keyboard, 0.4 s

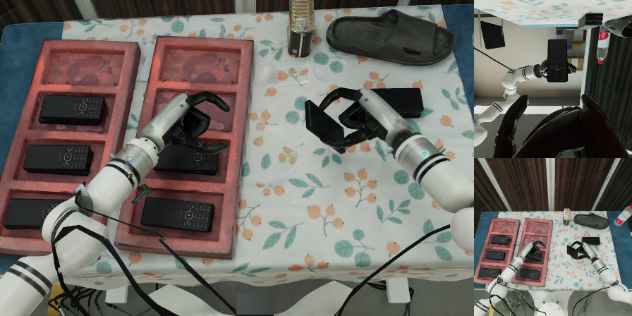R 121 747 419, -100 6 1, 1 -1 100, 54, tips -36 88 123, -51 133 138, -41 82 79, -53 83 61, -69 81 50. L -57 743 413, 100 -1 -3, 3 -1 100, 67, tips 36 84 124, 57 139 138, 53 77 89, 60 78 64, 75 77 52. Camera 890, -4 90 43, 100 4 0

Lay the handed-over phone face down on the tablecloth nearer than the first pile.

R> d85 f56 w9 l30 x16 L> a51 f31 s1 i1 e1 j26 z7
